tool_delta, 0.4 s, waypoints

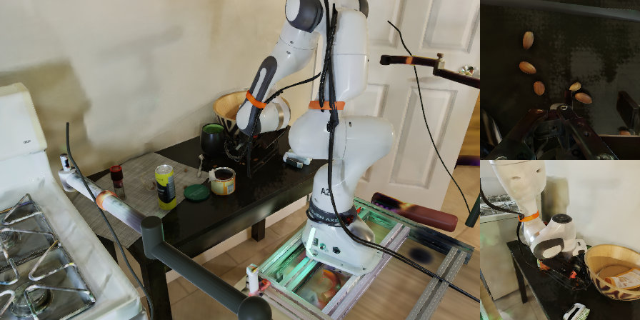R 4 830 1349, -22 96 14, -54 0 -84, 51. Camera 859, 0 52 85, 100 0 0

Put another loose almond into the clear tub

R487500520499499498499
